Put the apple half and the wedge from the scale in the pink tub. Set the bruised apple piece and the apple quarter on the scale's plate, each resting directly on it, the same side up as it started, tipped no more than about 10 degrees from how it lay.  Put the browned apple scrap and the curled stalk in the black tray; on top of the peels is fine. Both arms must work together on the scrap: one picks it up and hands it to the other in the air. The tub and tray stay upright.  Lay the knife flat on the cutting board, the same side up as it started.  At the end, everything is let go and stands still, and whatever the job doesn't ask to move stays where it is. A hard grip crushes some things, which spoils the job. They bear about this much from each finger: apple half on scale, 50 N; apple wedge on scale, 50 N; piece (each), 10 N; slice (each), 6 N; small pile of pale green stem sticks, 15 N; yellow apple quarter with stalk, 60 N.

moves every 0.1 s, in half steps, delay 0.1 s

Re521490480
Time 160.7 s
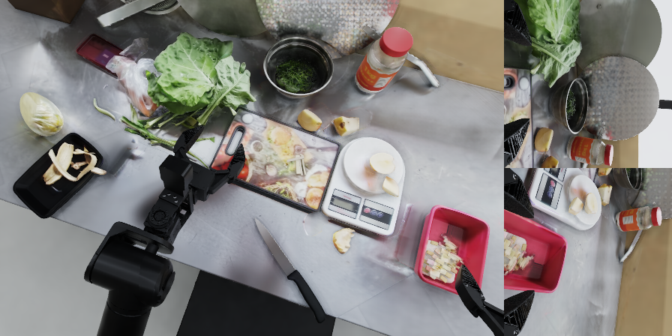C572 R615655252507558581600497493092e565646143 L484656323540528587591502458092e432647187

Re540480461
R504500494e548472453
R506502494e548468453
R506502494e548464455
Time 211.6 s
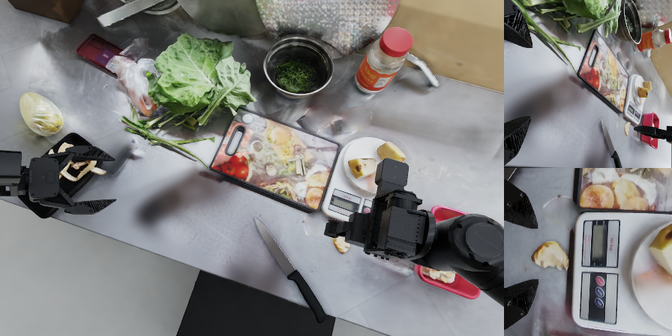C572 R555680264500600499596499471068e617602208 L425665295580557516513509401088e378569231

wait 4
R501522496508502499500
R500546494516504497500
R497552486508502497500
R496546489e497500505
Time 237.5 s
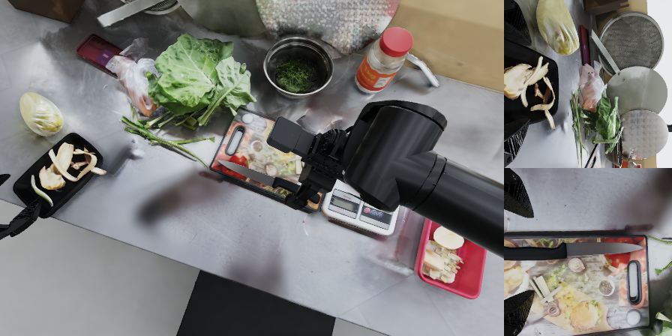C572 R524672298476597511540500592093e589581238 L367672297551528582583510445093e379597224

hold
hold
hold
hold
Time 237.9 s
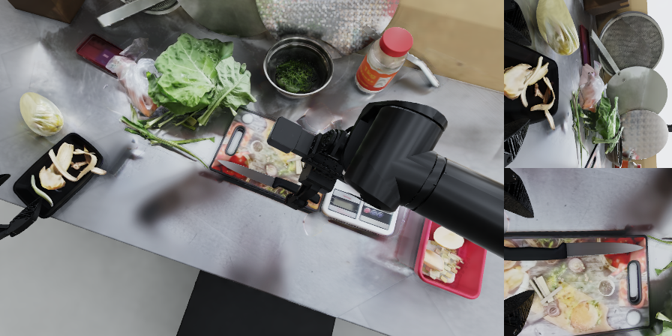C572 R524672298476597511540500592093e589581238 L367672297551528582583510445093e379597224

hold
hold
hold
hold
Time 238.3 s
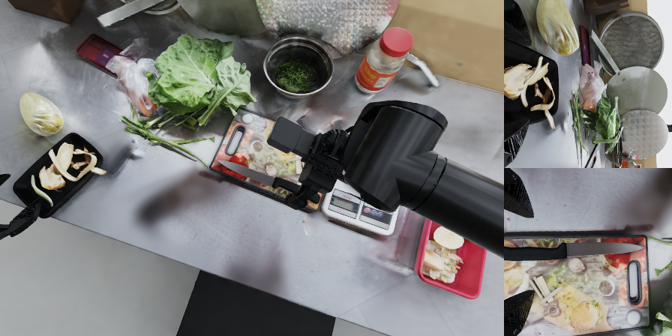C572 R524672298476597511540500592093e589581238 L367672297551528582583510445093e379597224

done
